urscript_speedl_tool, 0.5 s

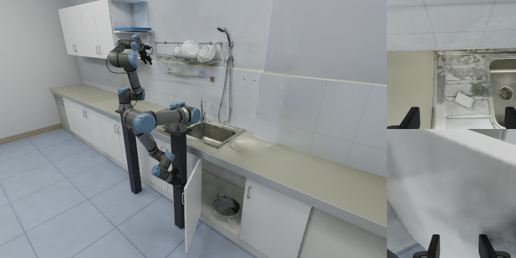R -54 1046 1319, 69 66 29, 38 1 -92, 45. L -484 259 2377, 32 88 36, 75 0 -67, 87. Camera 1600, 0 39 92, 100 0 0

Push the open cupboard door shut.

speedl(in_tool([0.171, 0.112, 0.179, 0.33, 0.03, -0.31]), a=5) # right
rq_move(123) # right
speedl(in_tool([0.000, 0.000, 0.000, 0.00, 0.00, 0.00]), a=5) # left
rq_move(1) # left
